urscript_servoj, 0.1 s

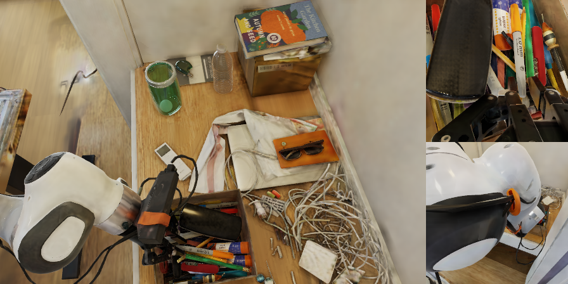R joints -55 39 27 -109 -102 170 -112, 648 -292 98, 54 -29 -79, -20 -95 22, 22. Camera 720 -371 769, 3 46 -89, 100 -7 0
servoj([-0.9675, 0.6727, 0.4706, -1.8957, -1.7805, 2.9596, -1.9619])
rq_move(191)

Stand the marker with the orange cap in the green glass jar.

servoj([-0.9507, 0.6832, 0.4587, -1.8833, -1.7638, 2.9512, -1.9849])
rq_move(192)
